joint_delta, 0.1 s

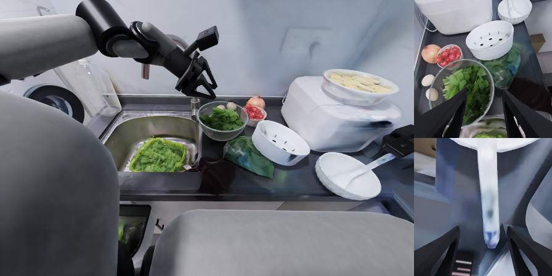R joints -42 113 -49 -103 -7 -32 -57, 330 -519 84, 4 -7 -100, 96 29 2, 61. L joints -63 75 -42 -128 50 20 -59, 433 51 250, 2 -77 -64, -98 10 -15, 45. Torso joints 519. Base. Camera 66 62 436, 70 1 -72, 1 -100 0

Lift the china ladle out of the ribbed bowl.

R504495497500493508505457 L500500500500500500500499 B500500500
